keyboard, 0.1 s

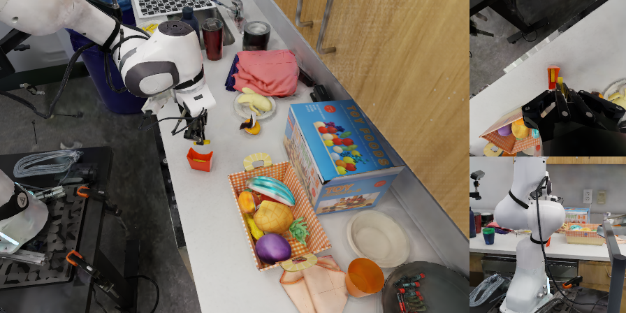R -100 679 602, 6 100 0, 25 -2 97, 12. Camera 800, 0 78 62, 100 0 0

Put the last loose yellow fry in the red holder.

> x12
